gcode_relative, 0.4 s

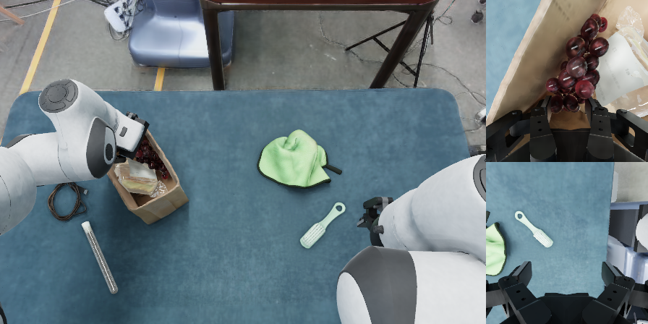R 324 -252 305, -3 2 -100, -100 2 3, 85. L 625 261 95, 18 -6 -98, -91 36 -19, 40. Camera 252 -38 876, 39 0 -92, 1 -100 0

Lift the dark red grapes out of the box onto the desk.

T2 G91 G1 X-14.3 Y1.6 Z92.3 A0.2 B0.1 C0.1 S0.4
